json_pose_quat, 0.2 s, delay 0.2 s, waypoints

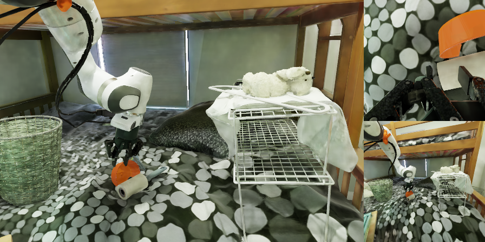R 456 332 142, -23 25 -94, 97 3 -23, 40. Camera 208 -476 541, 52 80 -30, 83 -55 -5
{"arm": {"position": [0.456, 0.332, 0.142], "rotation": [0.173, -0.697, -0.696, -0.006], "gripper": 0.040}}

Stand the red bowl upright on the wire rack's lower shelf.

{"arm": {"position": [0.447, 0.357, 0.089], "rotation": [0.217, -0.708, -0.668, 0.075]}}
